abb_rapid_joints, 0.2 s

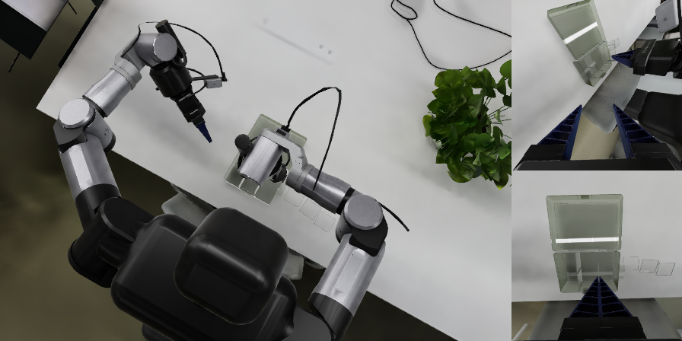R joints -83 -20 78 -89 -70 81 -1, 318 40 101, 12 0 -99, 0 -100 0, 1. L joints -46 59 -37 -63 115 97 113, 319 228 165, -31 -68 -66, -32 -58 75, 62. Camera 108 -56 1491, 14 9 -99, 48 -88 -1
T_ROB_R: MoveAbsJ [-83.2,-20.1,78.2,-88.6,-69.6,81.0,-1.1], vmax, fine, tool0;
T_ROB_R: g_MoveTo 1.1;
T_ROB_L: MoveAbsJ [-46.0,59.1,-37.0,-62.6,114.9,96.8,112.7], vmax, fine, tool0;
T_ROB_L: g_MoveTo 61.7;

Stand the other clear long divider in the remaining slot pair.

T_ROB_R: MoveAbsJ [-82.7,-19.9,78.7,-88.0,-69.2,80.5,-1.4], vmax, fine, tool0;
T_ROB_R: g_MoveTo 0.0;
T_ROB_L: MoveAbsJ [-48.1,58.5,-37.9,-60.4,113.5,98.5,114.6], vmax, fine, tool0;
T_ROB_L: g_MoveTo 61.8;
